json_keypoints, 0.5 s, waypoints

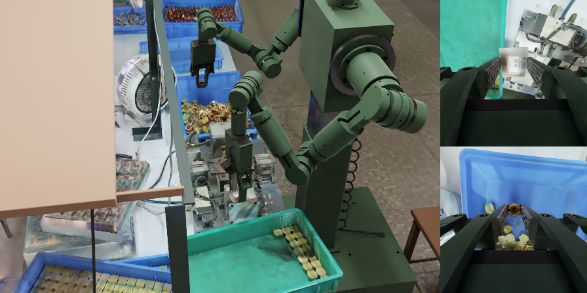R 390 -476 103, 2 -21 -98, -99 -12 0, 27. L 373 278 175, -1 0 -100, 30 -95 0, 49. Camera 616 1510 1346, -12 -77 -62, -99 15 0
{"right": {"points": [386.7, -451.2, 220.6, 412.9, -473.6, 103.2, 366.1, -479.1, 103.3]}, "left": {"points": [374.2, 278.5, 295.3, 383.4, 245.3, 175.2, 362.7, 311.5, 175.4]}}

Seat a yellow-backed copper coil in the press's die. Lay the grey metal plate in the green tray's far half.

{"right": {"points": [373.2, -405.8, 265.8, 404.3, -409.4, 148.6, 380.2, -435.9, 148.5]}, "left": {"points": [410.8, 406.4, 243.4, 418.9, 378.3, 123.4, 400.9, 434.2, 123.5]}}
